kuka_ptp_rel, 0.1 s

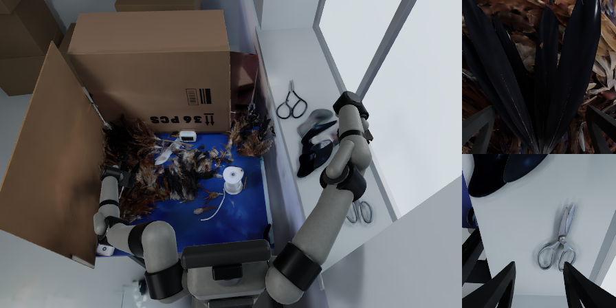R joints -105 39 -115 -41 61 70 -70, 386 -465 415, -9 0 -100, 4 -100 0, 44. L joints -28 40 -14 -62 8 45 -42, 523 448 91, 34 -9 -94, -31 -95 -2, 84. Camera -136 -5 1282, 53 -4 -85, -9 -100 -1

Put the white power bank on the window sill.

R: GRIP(44.4)
L: PTP_REL {A1 -0.04, A2 -0.10, A3 0.11, A4 0.11, A5 -0.14, A6 -0.08, A7 -0.10}
L: GRIP(85.7)
